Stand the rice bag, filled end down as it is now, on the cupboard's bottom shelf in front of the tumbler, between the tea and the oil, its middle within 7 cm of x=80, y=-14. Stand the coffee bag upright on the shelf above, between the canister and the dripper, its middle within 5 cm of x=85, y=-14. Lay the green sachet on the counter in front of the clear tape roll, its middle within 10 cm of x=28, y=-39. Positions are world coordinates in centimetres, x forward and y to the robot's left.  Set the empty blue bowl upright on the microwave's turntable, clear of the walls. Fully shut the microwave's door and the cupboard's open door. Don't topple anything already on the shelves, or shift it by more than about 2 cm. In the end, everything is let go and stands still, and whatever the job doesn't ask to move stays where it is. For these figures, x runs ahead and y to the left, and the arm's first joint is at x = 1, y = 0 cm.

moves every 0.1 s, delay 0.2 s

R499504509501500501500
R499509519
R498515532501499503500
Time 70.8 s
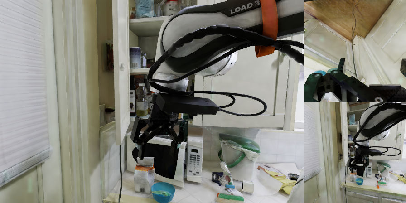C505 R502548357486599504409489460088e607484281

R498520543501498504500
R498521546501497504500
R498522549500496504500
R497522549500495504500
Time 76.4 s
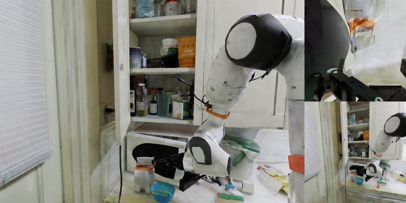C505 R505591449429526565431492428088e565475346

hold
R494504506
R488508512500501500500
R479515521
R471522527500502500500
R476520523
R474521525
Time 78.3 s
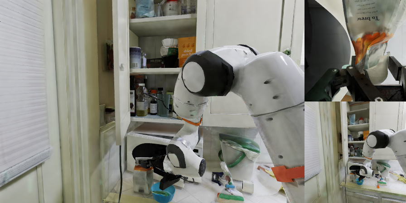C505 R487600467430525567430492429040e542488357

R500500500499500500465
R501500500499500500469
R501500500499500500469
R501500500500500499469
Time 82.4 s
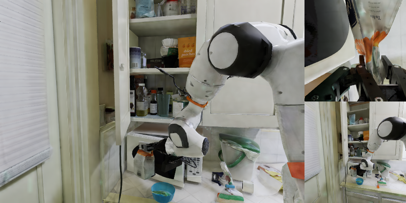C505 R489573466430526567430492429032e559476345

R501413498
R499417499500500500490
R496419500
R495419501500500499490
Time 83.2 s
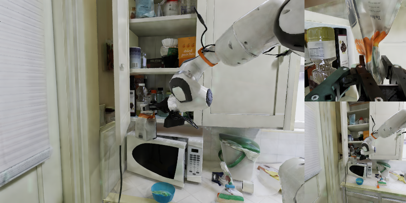C505 R490521469429523567431495428032e583470335

R496421505501501500490e507500495
R497423506e504499494
R499424506501503501490
R500425506501504501490
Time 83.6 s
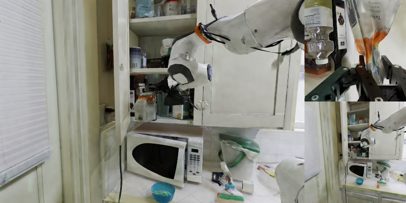C505 R489498470428523565432497427032e586470333

R502423506501505502490
R503420507502505502490
R504419506502507503490
R504418506503508503490
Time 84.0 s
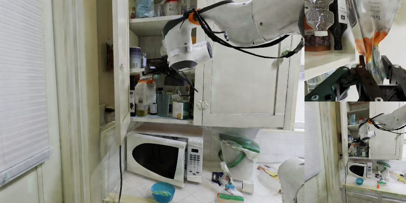C505 R490479471429522567431498428032e586470331

R505423506502511502490
R505428508502513502490
R505440509502516502490
R504449511502516502490
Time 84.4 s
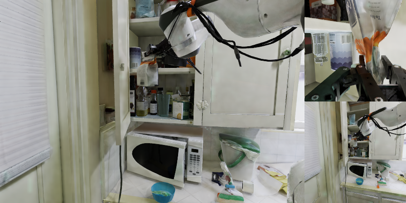C505 R493453471437519575423500436032e583469326

R504458511502517502490
R504461511502517503490
R505463511502518503490
R506463511502518503490
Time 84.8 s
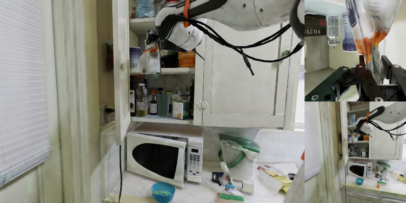C505 R496442472451518586413502450032e577469324

R507461513502520503490
R507458515503521504490
R504457522503518504490
R500456528503514504490
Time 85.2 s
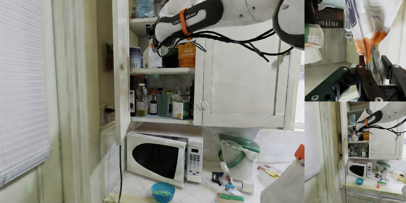C505 R499435474471518594405503470032e572470325

R496466537503508504490
R492476544502503504490
R490486549502500504490
R489491551502498504490
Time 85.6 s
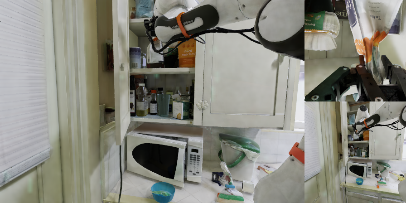C505 R501429482483517597402503482032e570471333

R487492550502497504490
R486491548502497504490
R484491546502497504490
R483490542502497503490
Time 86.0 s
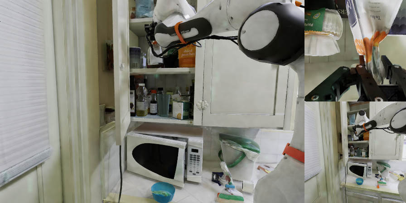C505 R501431495483517597402503483032e569474346

R483489531502496503490
R485491527502496502490
R486492522502497501490
R488492517502497501490
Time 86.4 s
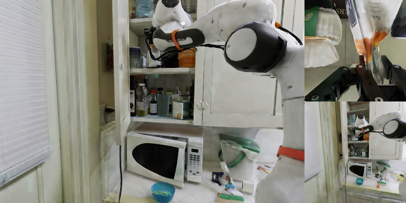C505 R499433506483517597402500483032e567480358

R488493514503497500490
R488494511503497500490
R489495510503497500490
R489494507503497500490
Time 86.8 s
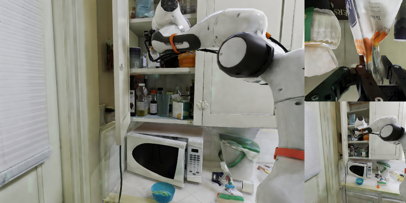C505 R499434511483517597402499483032e565483363

R488496506502497499490
R488498507502497499490
R488500507502497499490
R488501507502497499490
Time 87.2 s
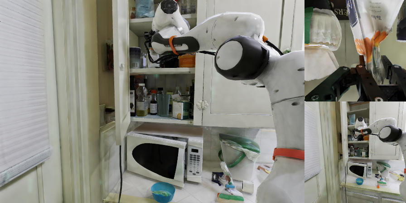C505 R499434512483516597401499483031e565484365

R487501505502497499490
R486500504502496499490
R486500503501496499490
R486500503501496500490
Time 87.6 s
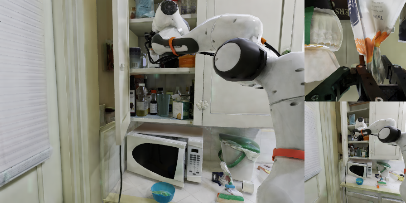C505 R499434513483516597401499483031e564485366

R486500503501496500490
R486500502501496500490
R487500502501497500490
R490500501
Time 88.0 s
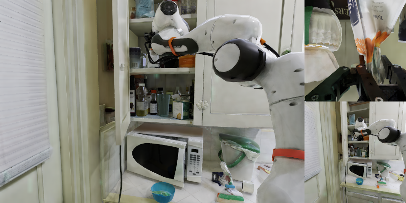C505 R498434514482515597402500482031e564485367

R494500501
R498500501
hold
hold
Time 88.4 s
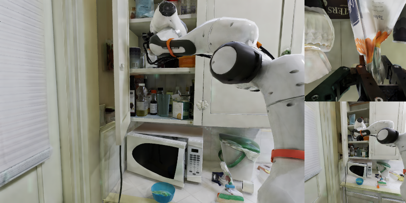C505 R496434514481515597402500480031e563487368

hold
hold
hold
hold
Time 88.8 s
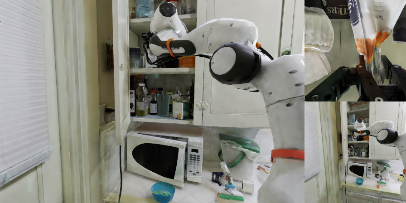C505 R496434514480515597402500480031e563487369

hold
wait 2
R501500498500500499529
R501500498500500499529
R501500498500500500529
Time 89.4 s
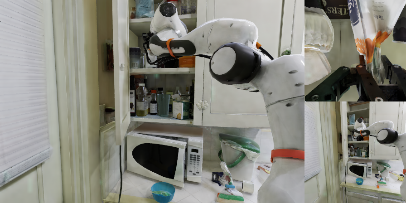C505 R496435514480515597402500480031e563487369

R500500498500500500520
R501500498500500500511
hold
hold
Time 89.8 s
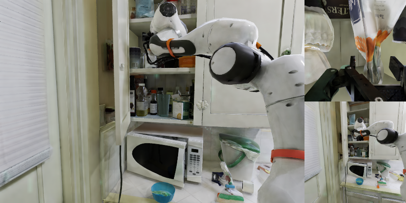C505 R496434514480514597402500480060e563487368

hold
hold
hold
hold
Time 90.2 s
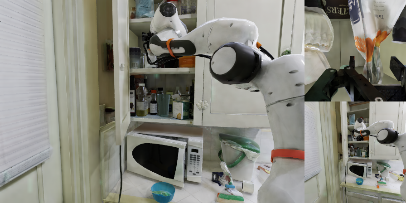C505 R496434514480514597402500480060e563486368

hold
hold
R502499491
R503497480
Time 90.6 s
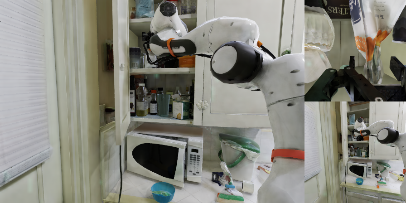C505 R496434514480515597402501480060e564485367

R506495466
R510494455
R511496455
R513503454497501500500
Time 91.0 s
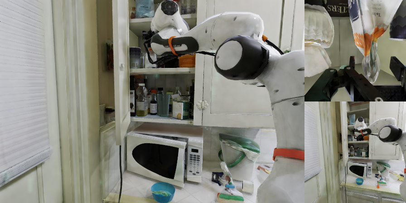C505 R496432508479513597402501478060e566481361

R513510454496501500500
R512525459492498500500
R511537463489495499500
R509536472490495498500
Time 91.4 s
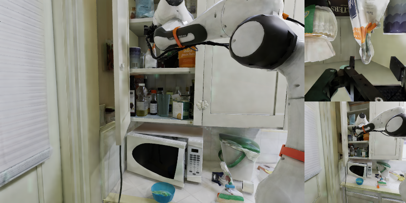C505 R500434494477518596403498477060e569474345

R508540477489494498500
R506543480488492498500
R504544482488491498500
R502545483488490498495
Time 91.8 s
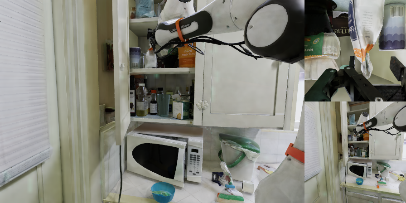C505 R503444489473528592404494473060e571471335

R500546484488490498495
R498547484487489498500
R495536486490491498500
R495535486491491498500
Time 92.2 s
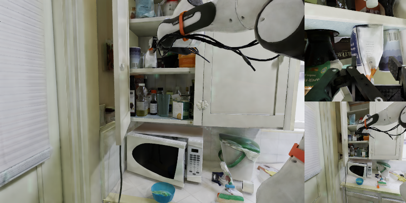C505 R508458486465539585406489467055e572470330

R495537486491491498500
R496543485490490498500
R494533487492491498500
R495534487493491498500
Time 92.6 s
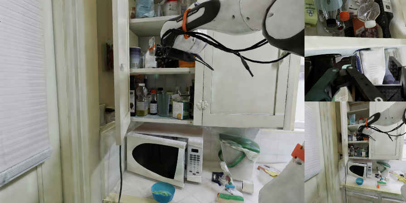C505 R511471484460547579409484463055e574470327

R495536487493491499500
R496541486493490499500
R494532488495492499500
R495532487495492498500
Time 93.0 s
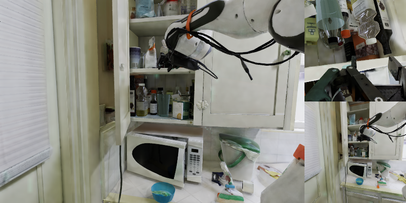C505 R515483482456552573411480460055e576469325

R496533487496492499500
R498537486496491499500
R495528488497492499500
R497529488498493499500
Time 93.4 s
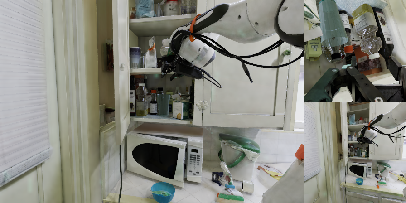C505 R518493480453555570412478458055e578469324

R497529487499493499500
R500534486500494500500
R497525489501495499500
R499526489501495499500
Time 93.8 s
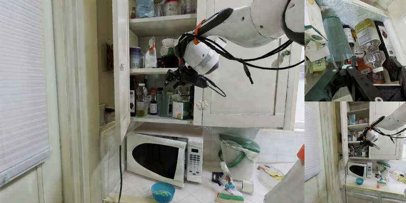C505 R523505478451557566413475457055e580469322

R500526488502495499500
R503530487502495499500
R500522490503496499500
R501522489503496499500
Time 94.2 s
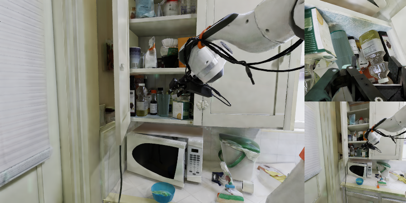C505 R529516475451557566413474457055e582469320

R502523488504497499500
R505527487504497499500e505500495
R500519489504497498500e503500496
R502519489504497498500
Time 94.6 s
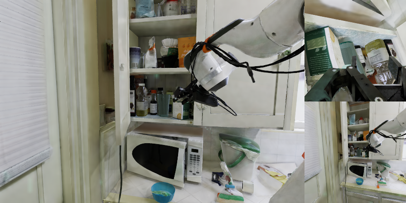C505 R535526471451556567413474458055e584469318

R505518489505497498500
R509522488505498498500
R503515491505497498500
R503515490505497497500
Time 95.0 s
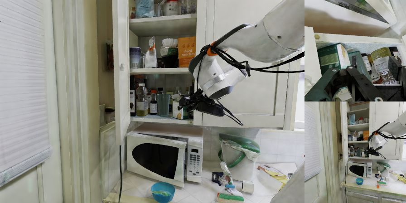C505 R541534468453555569412475460055e586469317

R505515489505498497500
R509519487505499497500
R503512491505498498500
R505512491505498497500
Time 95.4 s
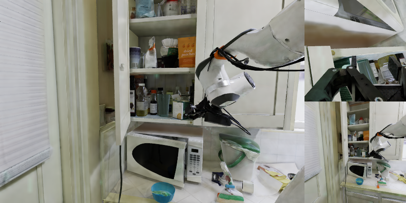C505 R549544463456554571410476462055e589470315

R507512491506498497500
R511515489506499496500
R506509493506498497500
R507508493506498496500
